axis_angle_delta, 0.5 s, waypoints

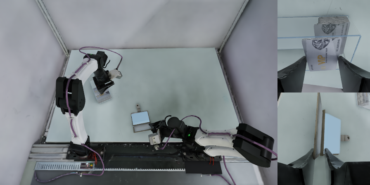R 131 -42 51, 20 87 -46, 69 21 69, 16. L 363 256 76, 1 -8 -100, -90 -43 2, 54. Camera -173 0 944, 51 3 -86, 1 -100 -2

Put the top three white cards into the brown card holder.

right position: 0.0 0.0 0.0; rotation: 0.93 -0.35 0.12 0.1; gripper: 1.5
left position: -0.8 -1.1 5.0; rotation: 0.25 0.97 0.05 0.7; gripper: 4.8
